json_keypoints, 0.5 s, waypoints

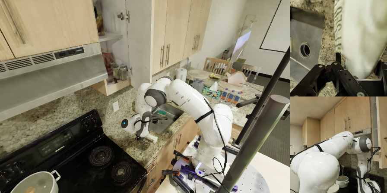R 532 -62 139, -4 -57 -82, -18 81 -55, 51. Camera -44 597 1150, 54 -63 -56, -76 -65 0
{"arm": {"points": [536.7, 5.8, 237.5, 538.7, -91.3, 158.5, 525.5, -33.3, 119.1]}}

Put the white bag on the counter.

{"arm": {"points": [551.1, -10.9, 135.2, 555.2, -99.4, 52.5, 547.6, -75.0, 32.5]}}
